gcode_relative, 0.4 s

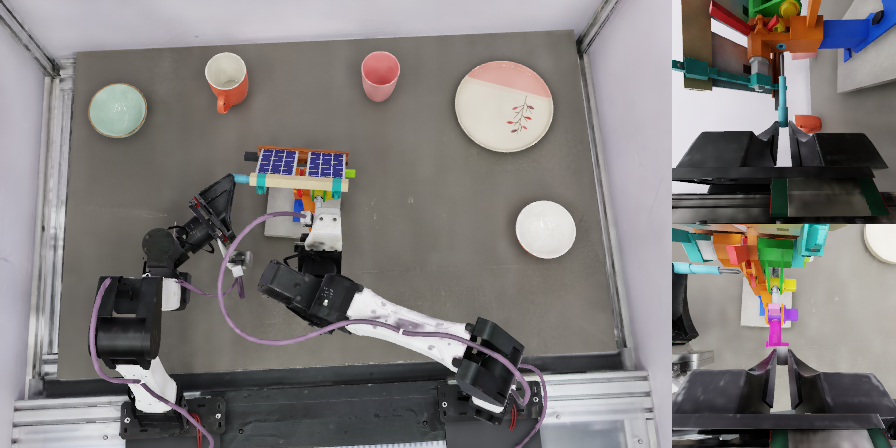R 276 3 162, 77 -8 -63, -10 -99 0, 15. L 423 170 142, 60 -80 0, 1 1 -100, 15. Camera -14 -11 1441, 26 -1 -97, -5 -100 0

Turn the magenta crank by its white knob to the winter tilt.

T1 G91 G1 X-2.1 Y-3.1 Z-18.2 A0.3 B-0.4 C0.0 S13.0
T2 G91 G1 X0.0 Y0.0 Z0.0 A0.0 B0.0 C0.0 S0.0
